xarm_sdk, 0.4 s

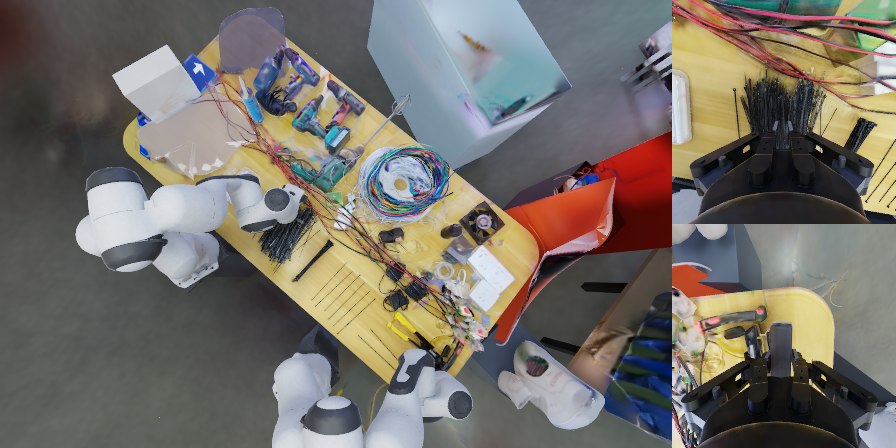R 303 -575 87, -1 0 -100, -100 0 1, 29. L 330 156 70, 0 1 -100, 32 -95 -1, 13. Camera 294 -117 1406, 11 10 -99, 72 -69 1
right.set_servo_cartesian([302.5, -575.1, 87.0, 179.5, 0.1, -89.7])
right.set_gripper_position(294)
left.set_servo_cartesian([330.0, 155.7, 70.1, -179.7, -0.1, 18.6])
left.set_gripper_position(131)

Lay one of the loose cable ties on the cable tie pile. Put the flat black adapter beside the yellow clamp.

right.set_servo_cartesian([302.8, -578.0, 66.0, 179.8, 0.0, -89.7])
right.set_gripper_position(0)
left.set_servo_cartesian([330.1, 155.6, 70.1, -179.7, 0.0, 18.6])
left.set_gripper_position(132)
